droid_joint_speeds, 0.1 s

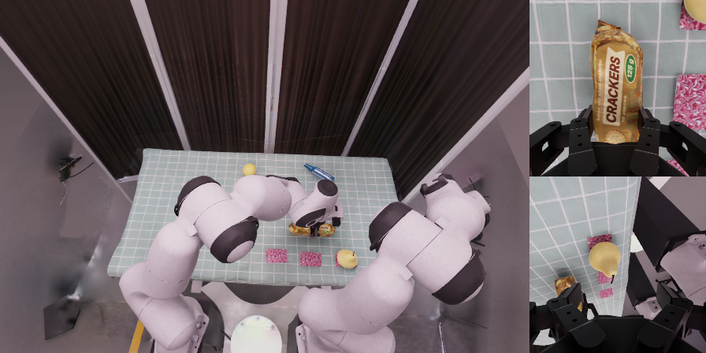R joints -23 13 -23 -127 18 94 -8, 295 -460 168, -28 65 -70, -95 -7 32, 85. L joints -39 30 -11 -117 6 145 -11, 378 -203 50, -4 -1 -100, -100 -5 4, 45. Camera -94 -30 1222, 51 3 -86, 10 -99 2

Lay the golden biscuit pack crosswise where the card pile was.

[0.00, 0.00, 0.00, 0.00, 0.00, 0.00, 0.00, 0.01, 0.01, 0.01, -0.01, 0.03, -0.01, -0.04, 0.00, 0.47]
